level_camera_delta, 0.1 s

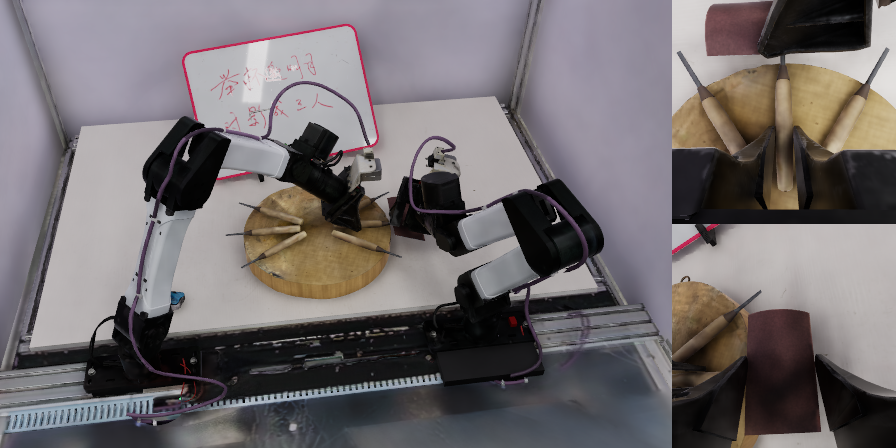R 151 971 1049, -21 40 89, 94 33 8, 66. L 44 977 1030, 77 63 4, 7 -2 -100, 15. Camera 1041, 0 69 72, 100 0 0

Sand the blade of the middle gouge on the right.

R508515463485501495480 L488524486493499508485
